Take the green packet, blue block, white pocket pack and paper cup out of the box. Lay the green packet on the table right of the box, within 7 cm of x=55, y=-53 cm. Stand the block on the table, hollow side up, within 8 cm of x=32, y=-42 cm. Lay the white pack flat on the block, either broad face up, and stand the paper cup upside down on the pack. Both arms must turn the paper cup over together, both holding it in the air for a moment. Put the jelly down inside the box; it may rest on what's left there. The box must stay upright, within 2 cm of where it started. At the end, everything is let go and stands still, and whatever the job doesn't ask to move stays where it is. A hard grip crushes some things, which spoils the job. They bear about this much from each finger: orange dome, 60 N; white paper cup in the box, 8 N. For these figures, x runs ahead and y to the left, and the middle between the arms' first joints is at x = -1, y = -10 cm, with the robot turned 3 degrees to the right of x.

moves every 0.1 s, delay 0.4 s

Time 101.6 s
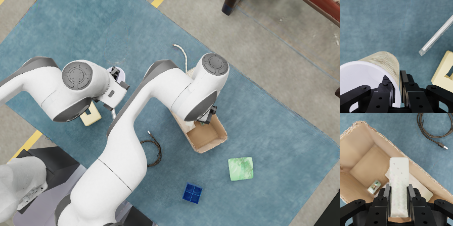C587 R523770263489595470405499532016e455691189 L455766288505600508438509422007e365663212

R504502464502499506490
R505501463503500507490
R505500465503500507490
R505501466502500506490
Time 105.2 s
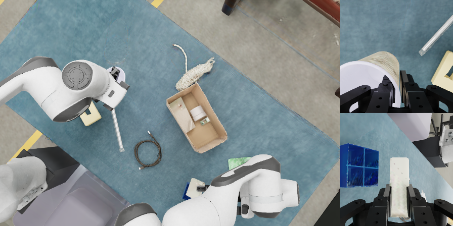C587 R530794196417555496445419520016e489692180 L455766288505600508438509422007e365663212

R494508493
R488516485500501501490
R486522482
R489520486
R496516495
R498515499
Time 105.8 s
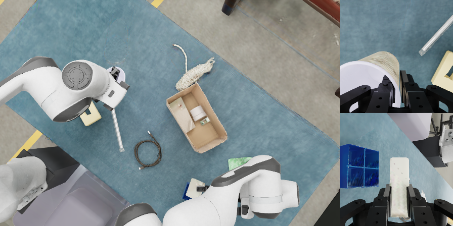C587 R529796195416554497446418520016e489692180 L455766288505600508438509422007e365663212

R500510500
R500503500
R502500500500500499517
R501500500500500499517
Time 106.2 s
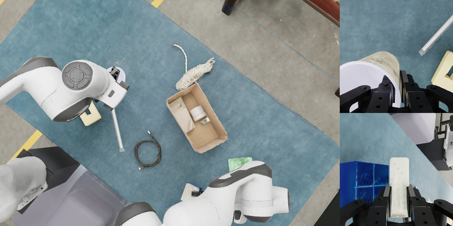C587 R525803190416554497446418520016e489693181 L455766288505600508438509422007e365663212

R502499499500500499517
R504498499500500500509
R510494496
R516490494
